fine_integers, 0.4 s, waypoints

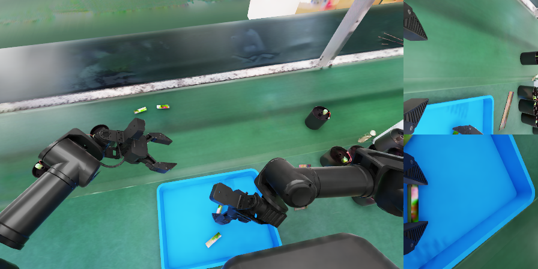R 272 -15 17, 23 36 -90, 85 -53 1, 57. L 467 114 107, 4 -75 -66, -100 -5 0, 87. Camera 142 73 784, 49 -10 -87, -19 -98 0
27175,-1502,1694,-25159,-13988,-5679,5738,46658,11404,10731,17716,-16805,7965,8725

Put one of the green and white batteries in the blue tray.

27037,-1575,1059,-25165,-13987,-5605,8762,46636,11425,10700,17760,-16790,8042,8835
